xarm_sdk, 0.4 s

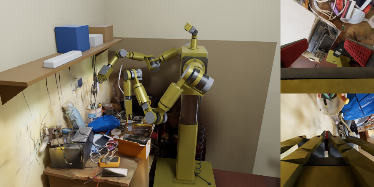R 758 -58 299, 46 61 -65, -81 58 -3, 0. L 400 358 167, -4 10 -99, 30 -95 -10, 83. Camera 126 1768 928, 13 -93 -34, -99 -14 0
right.set_servo_cartesian([757.5, -58.4, 299.3, -177.5, 49.5, -123.6])
right.set_gripper_position(0)
left.set_servo_cartesian([400.0, 357.8, 166.6, -174.1, 0.4, 17.4])
left.set_gripper_position(850)

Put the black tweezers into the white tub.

right.set_servo_cartesian([757.6, -58.6, 299.3, -177.4, 49.6, -123.6])
left.set_servo_cartesian([413.6, 293.3, 125.1, -176.0, 0.0, 28.2])
